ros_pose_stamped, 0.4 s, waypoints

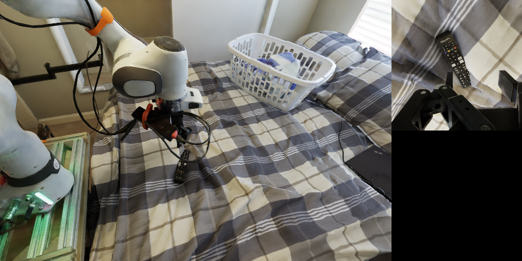R 423 -25 256, -2 5 -100, -60 80 5, 61. Camera 333 -471 779, 25 65 -72, 95 -32 4
pose: {position: {x: 0.4228, y: -0.0248, z: 0.2559}, orientation: {x: 0.314, y: -0.949, z: -0.027, w: 0.000}}
gripper: {position: 0.0606}

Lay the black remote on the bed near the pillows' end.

pose: {position: {x: 0.4611, y: -0.0128, z: 0.0944}, orientation: {x: 0.517, y: -0.856, z: -0.024, w: 0.015}}
gripper: {position: 0.0611}
